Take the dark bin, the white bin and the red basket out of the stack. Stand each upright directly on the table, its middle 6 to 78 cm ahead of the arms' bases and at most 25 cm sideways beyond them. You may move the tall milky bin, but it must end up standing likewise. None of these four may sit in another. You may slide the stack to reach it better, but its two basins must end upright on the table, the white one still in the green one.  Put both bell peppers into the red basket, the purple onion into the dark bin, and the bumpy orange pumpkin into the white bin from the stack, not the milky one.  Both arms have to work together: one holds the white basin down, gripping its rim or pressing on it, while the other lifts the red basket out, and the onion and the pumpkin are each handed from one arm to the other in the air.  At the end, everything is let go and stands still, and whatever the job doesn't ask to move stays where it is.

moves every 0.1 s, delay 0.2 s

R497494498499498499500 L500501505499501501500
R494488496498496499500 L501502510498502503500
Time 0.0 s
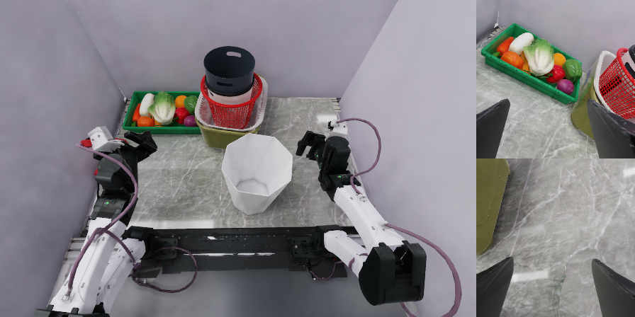C559 R572668369504534594598518489090 L418643355474502597586454524089

R488475491496491498491 L501503519495504505500
R484458488496487497491 L502501527494506508500
R483450490499487497493 L502493526497507508500
R480449486498485496491 L504481527501508508500
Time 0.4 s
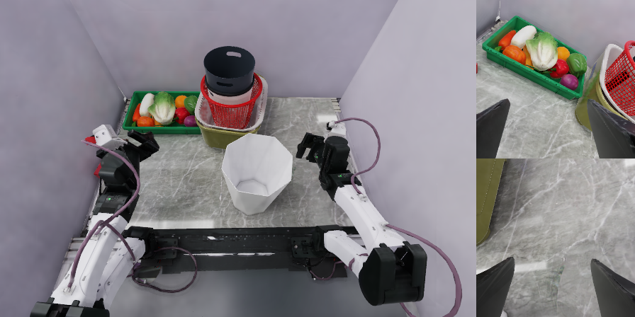C559 R571668366501540591598516492082 L418650359475512596587459527089

R477458481494483495491 L505472528504509508500
R476459479492482495494 L504468530505509509500
R475457478492481495490 L504469533504509509500
R474460477491481495490 L504473533503510510500
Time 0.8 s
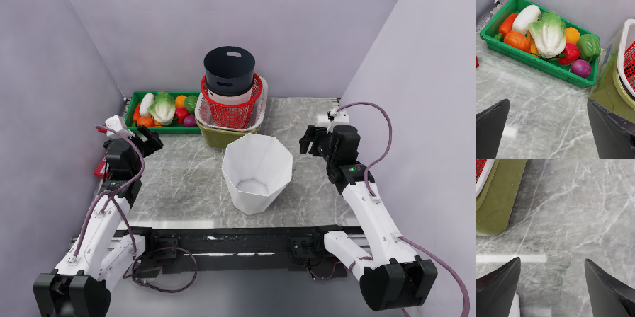C559 R566653363490542590599513505073 L419654367481521596591468525089

R474465477490481495493 L503474532503510510500
R471469474489480494489 L503474534502510510500
R469470472489479494489 L503474537502510511500
R471475474491481495492 L503474534502509510500
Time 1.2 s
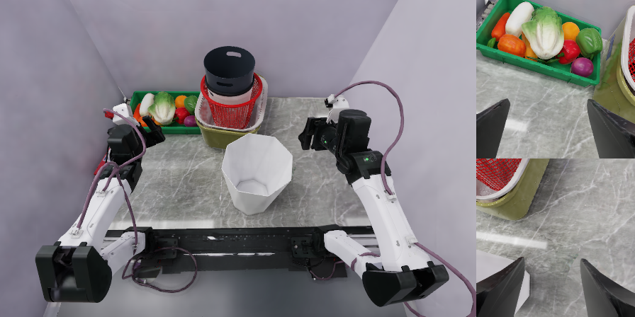C559 R560642359479548585598510518063 L419656374486526595595475521089

R469484472491481495495 L503478533501509510500
R470492472492482495500 L502481531500509510500
R470494472492483496500 L501482529499508509500
R479493480495487497500 L501484521500507507500
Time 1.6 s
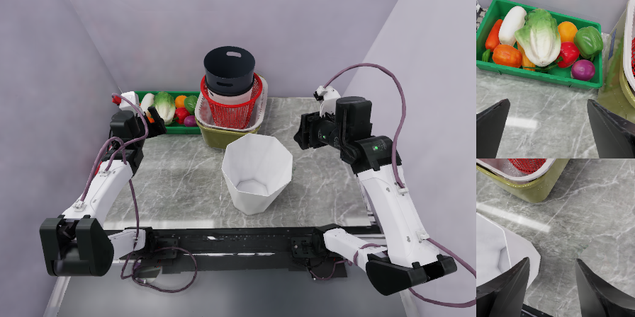C559 R549635352465558574592508537050 L421655385492530595598485513089

R485494484497490498500 L501485519500506507500
R487495487499492499500 L501484518500506507500
R486494488499492500500 L500483520501506506500
R486493490500493500500 L500484519501505506500
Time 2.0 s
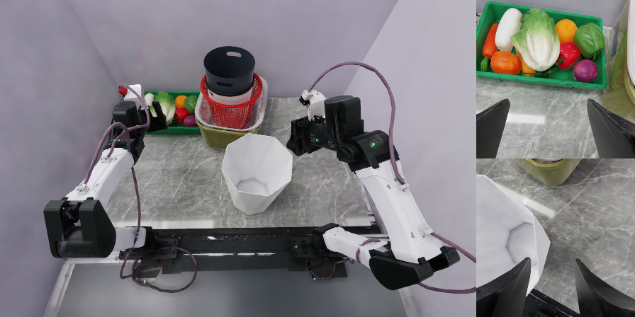C559 R544636347460564566588508547050 L421656391495535594599491509089

R488492492500494500500 L500485515501505505500
R490491494501495501500 L500484513502504504500
R493490496502497501500 L500482512502504504500
R495489497503498501500 L500482513502504504500
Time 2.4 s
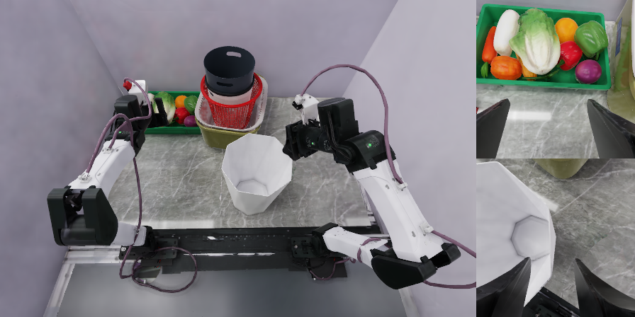C559 R541638345457566562586508551050 L421657394497538593600495506089

R495489497503498501500 L500482514502504504500
R496489497502498501500 L500483513503503503500
R498489498502499501500 L500484509503502502500
R499489499 L500483507504502502500
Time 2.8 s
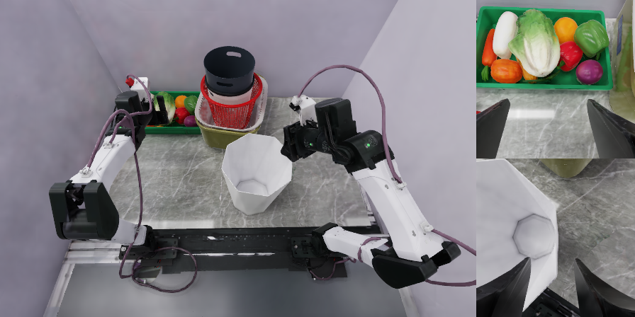C559 R539638344456566561585508553050 L421657397498539592600498503089

R498489500503499501500 L500481506505502501500
R498488500503499502500 L500480507505502501500
R498489500503499501500 L500480507505502501500
R498493500 L499482506505501501500
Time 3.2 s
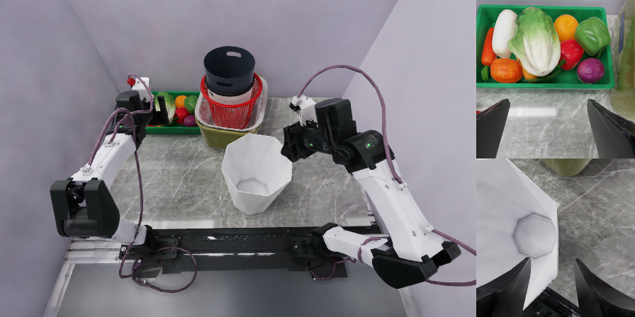C559 R539637344456566561584508553050 L421657397498540591600499502089

R499496499 L499489503503501501500
L499496501
L500497501
L500497501
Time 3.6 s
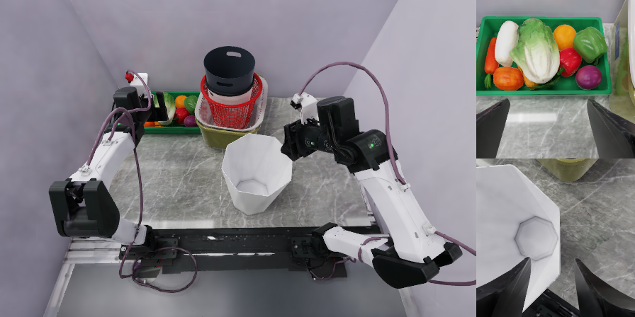C559 R539635344455565562584508554050 L421654399499537593600499501089

L500497501
hold
hold
hold
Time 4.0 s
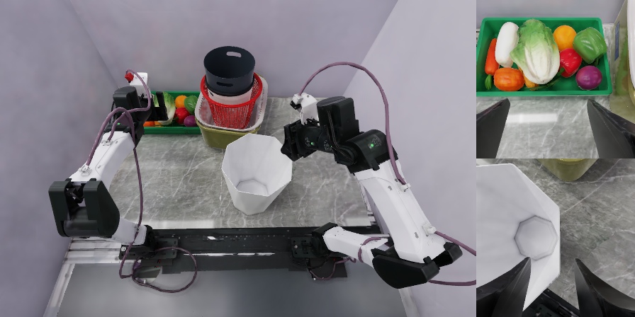C559 R539635344455565561584507554050 L421653399499537593600500501089

R499506504
R497511507
R494519512500499501500
R492526515
R491529516500498500500
R490524515
R492516513
R492514512
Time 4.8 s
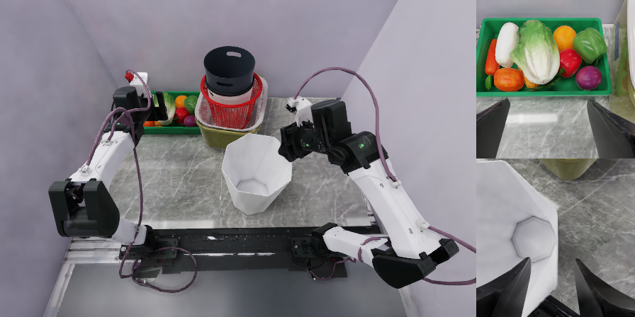C559 R538641346455566561584507555050 L421653399499537593600500501089

R493514510
R493516510
R493518509
R492518508
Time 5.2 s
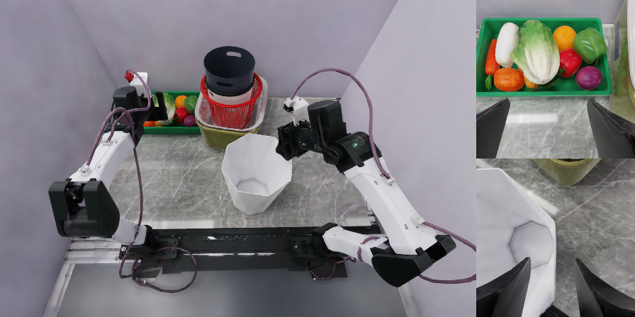C559 R536643349454564562583506555050 L421653399499537593600500501089

R493516507
R494514505
R494513505
R495512503
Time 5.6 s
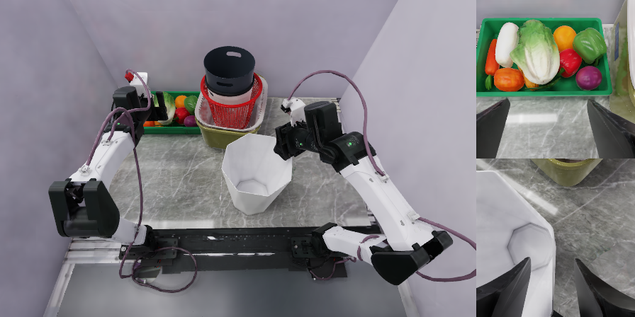C559 R535645350454564562583506555050 L421653399499537593600500501089

R496512503
R496512502
R497512502
R497510501
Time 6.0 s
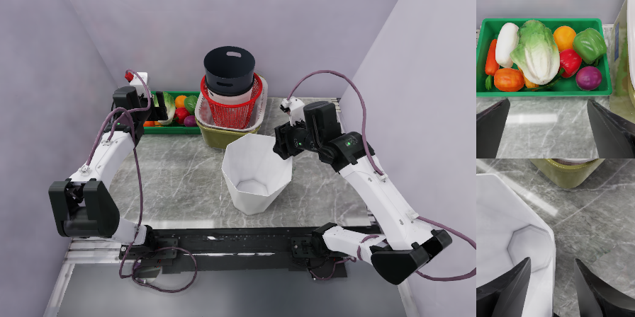C559 R535645351454564562583506555050 L421653399499537593600500501089

R498505501
R498501501
hold
hold
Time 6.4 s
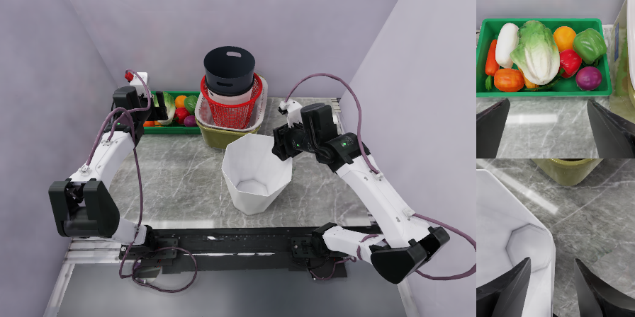C559 R535648351454565561583507555050 L421653399499537593600500501089

hold
hold
hold
R500501499499500500460
R500501499499500500460
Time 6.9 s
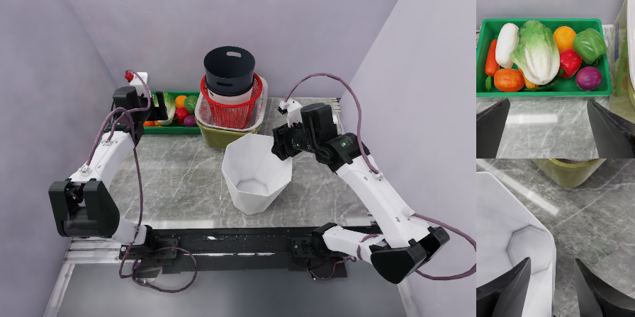C559 R534648352453564561583507556050 L421653399499537593600500501089

R501501499499500500461
R501501499499500500487
R501501499499500500495
hold
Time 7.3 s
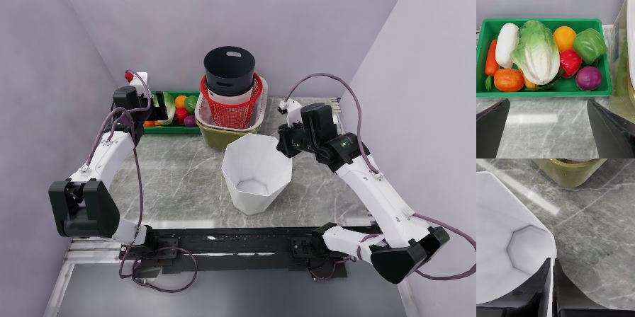C559 R534648352453564561583507556003 L421653399499537593600500501089

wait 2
R501495499
R501489499
R507479503499501500499
R514469507500503500499
R526467513501507500499
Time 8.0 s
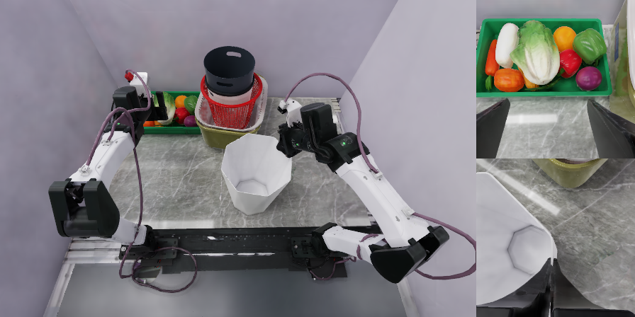C559 R534647352453565560583508556002 L421653399499537593600500501089

R534466520504509502499
R534468522505509503499
R534471523506509504499
R532473523506508504499
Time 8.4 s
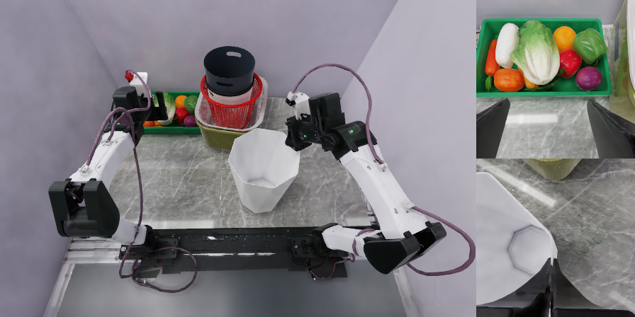C559 R545644356463570561588507546002 L421653399499537593600500501089

R533473524507509504499
R523473519508506504499
R523472520508506504499
R525472521509506504499
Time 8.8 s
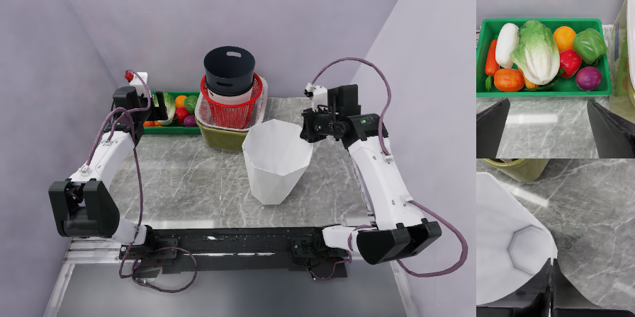C559 R557644362471571564593507535002 L421653399499537593600500501089

R532471526509509504499
R527472522509507503499
R526472523510507503499
R527471524510507503499
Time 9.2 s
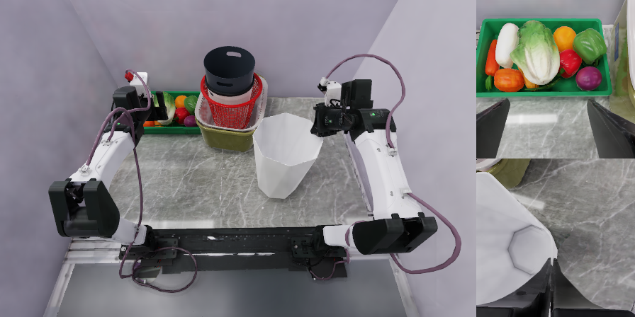C559 R568644367477571566596507525002 L421653399499537593600500501089

R533471528510509503499
R527471525510507502499
R527472526510507501499
R527472527511506501499
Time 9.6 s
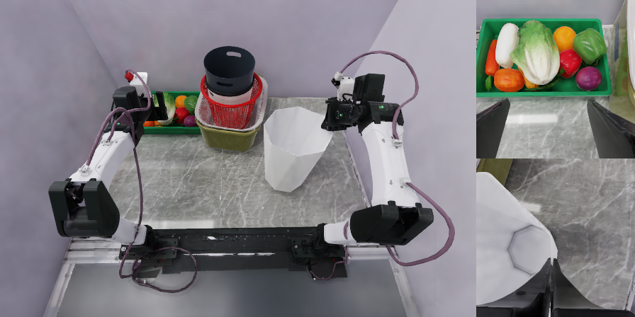C559 R578644373484572568598508515002 L421653399499537593600500501089

R534471531511508501499
R530472527511507501499
R530472528511507500499
R530471529512506500499
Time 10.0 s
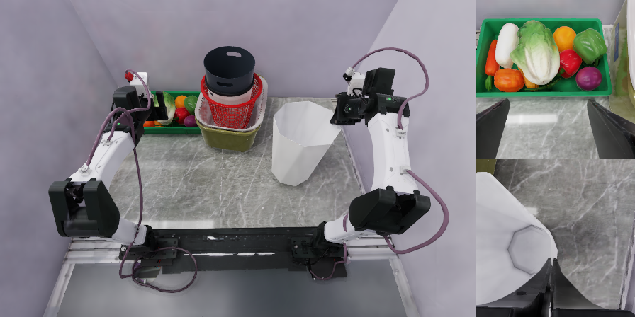C559 R586644378488572568599508508002 L421653399499537593600500501089

R535471532512508500499
R531472527511507500499
R531473528511506499499
R531472529511506499499
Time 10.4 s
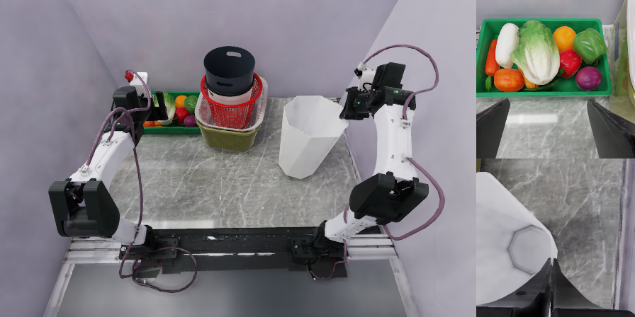C559 R596645384494572569600508501002 L421653399499537593600500501089

R537471532512508499499
R532473525511507499499
R532477524510507499499
R530477523510507499499
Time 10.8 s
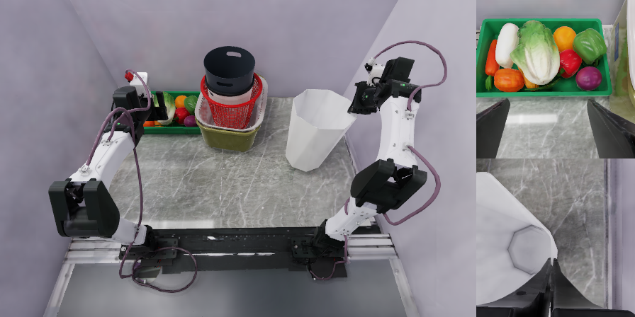C559 R607645392499571570599508493002 L421653399499537593600500501089

R531475524511507498499
R527476519510506499499
R521480515510505498499
R517484514509504498499
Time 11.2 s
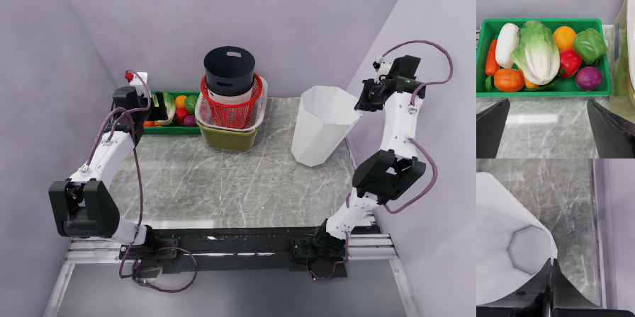C559 R614647396502571570599509488002 L421653399499537593600500501089

R514487512509504498499
R514490513509504498499
R514491512508504498499
R512494510507503498499
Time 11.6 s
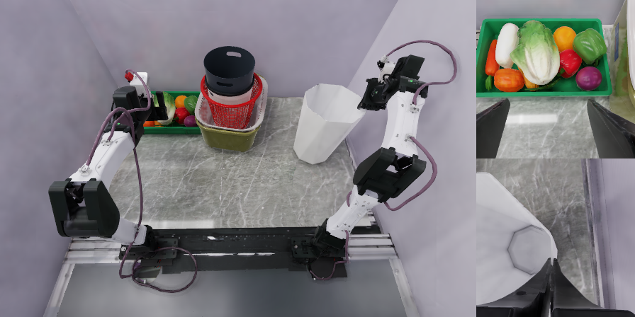C559 R617647398503570572599509487002 L421653399499537593600500501089

R510496508506503498499
R509499507506503498499
R508501506505503498499
R507500504504503497499
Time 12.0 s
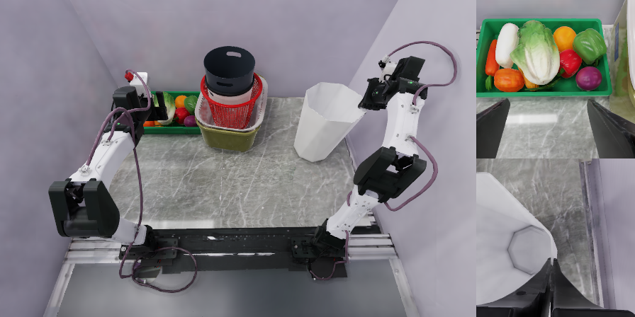C559 R618648400503567574599510487002 L421653399499537593600500501089

R508500503503503497499
R508500504502503497499
R508500503502503497499
R508500503502503497499
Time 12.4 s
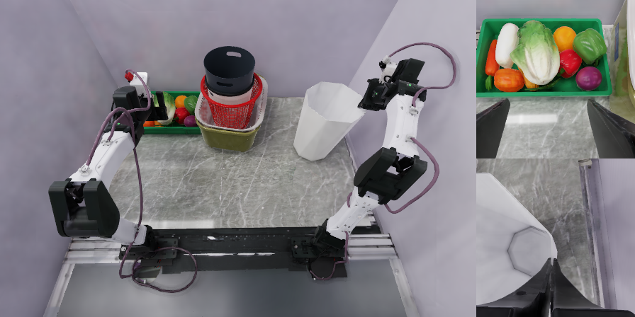C559 R618648400503566575599510487002 L421653399499537593600500501089

R508500503502503497499
R507500503501502498499
R507500502501502498499
R507500502501502498499
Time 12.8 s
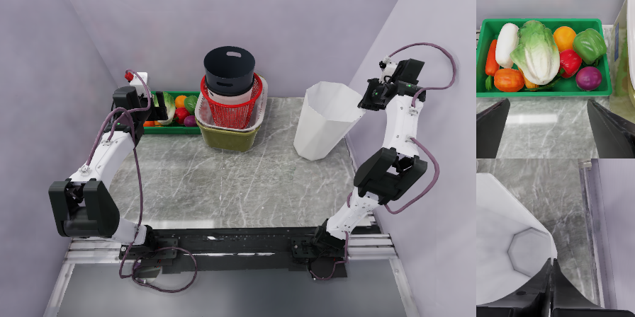C559 R618648400504565576599510487002 L421653399499537593600500501089

R506500502501502498540
R506500502501502498540
R505500501500502498533
R503497500
R501497500
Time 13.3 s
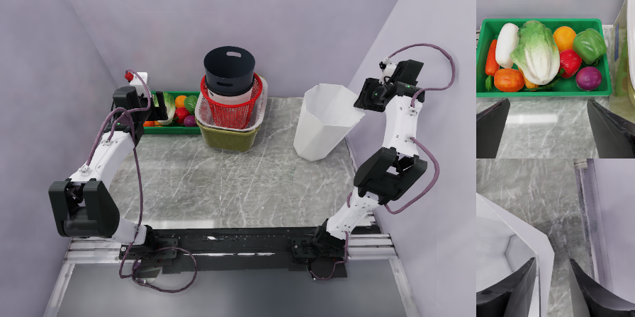C559 R620649400507565576598508484040 L421653399499537593600500501089

R500497500
R499497500
R499490497
R499482494
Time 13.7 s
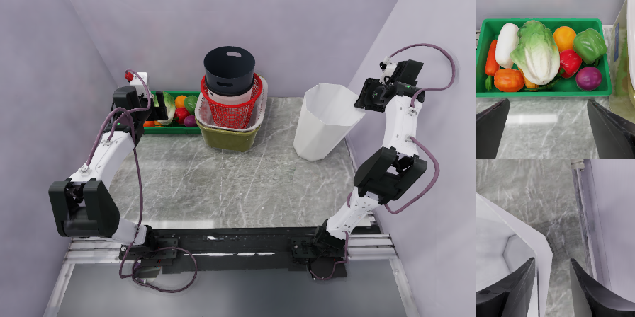C559 R620649401507565575598507484040 L421653399499537593600500501089

R498467488
R496456482
R481456476498500502500
R466463472496500504500
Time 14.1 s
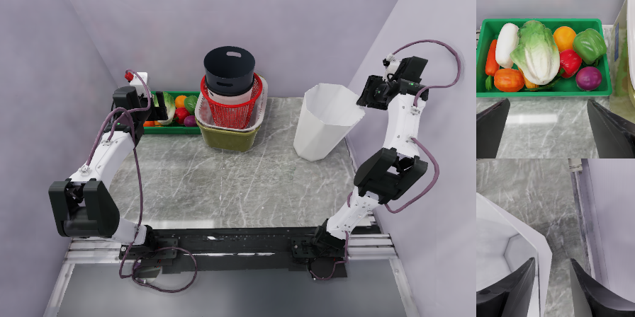C559 R621644400509564576598507483040 L421653399499537593600500501089

R453480472493501506505
R444487473492502506505
R440483473495502505500
R455479475498503504500
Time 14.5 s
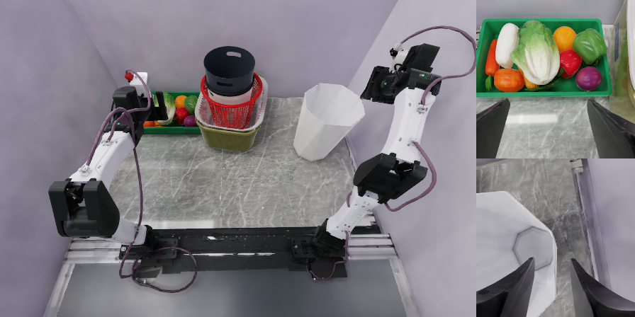C559 R615635396508566575598508482043 L421653399499537593600500501089

R459479475499504503500
R460484476498505503500
R454489478497505503500
R458491480497504503500
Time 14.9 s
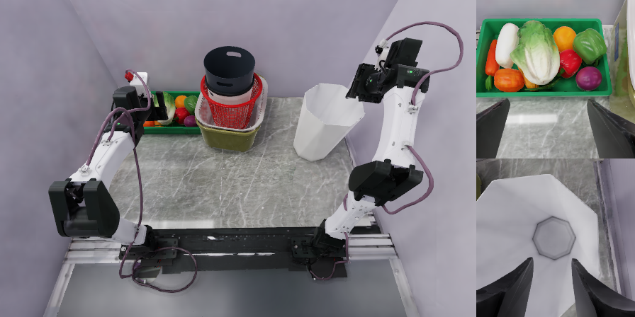C559 R602631393507568573598511481045 L421653399499537593600500501089

R459492480498505503500
R461494480498506503500
R455495481497506503500
R462495482498504502500
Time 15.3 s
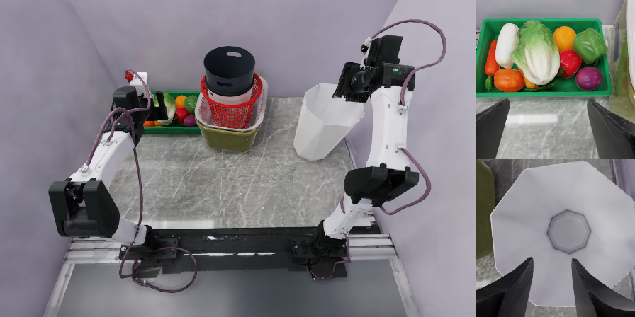C559 R589629391506569572597512479045 L421653399499537593600500501089

R463497484498505502506
R465498486499507502506
R459500487499508502505
R465500487499506502500
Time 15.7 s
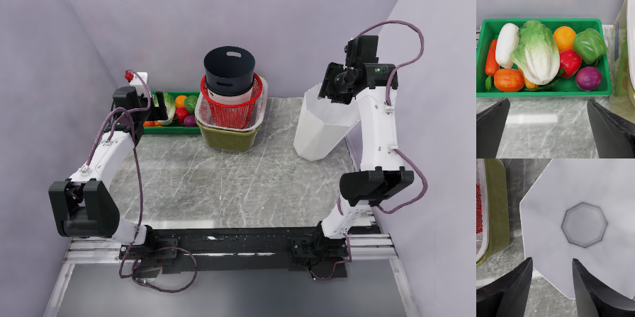C559 R576630390507571570596514476050 L421653399499537593600500501089

R468506489499506501500
R471511492499507501500
R465516495499507501500
R468508497501505501500
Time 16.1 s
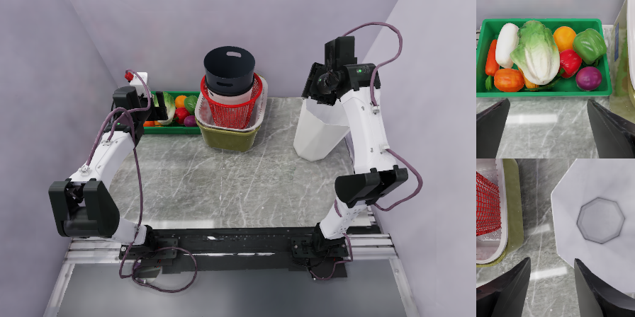C559 R564632389508572569595515473051 L421653399499537593600500501089

R469510501503506501500
R472516505503507501500
R467525507503507500500
R471519506502505501500
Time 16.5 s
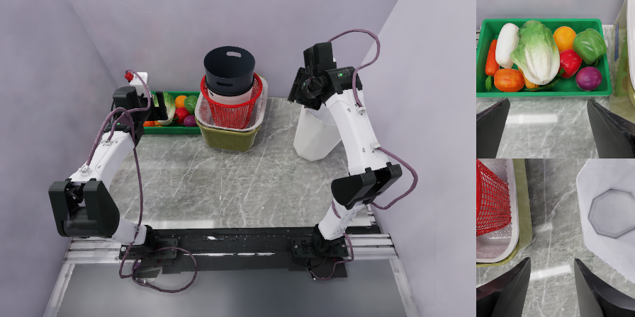C559 R554635389509571570595516472051 L421653399499537593600500501089

R471520508503505501500
R473523510504506501500
R470530510504507500500
R473525507503505500500
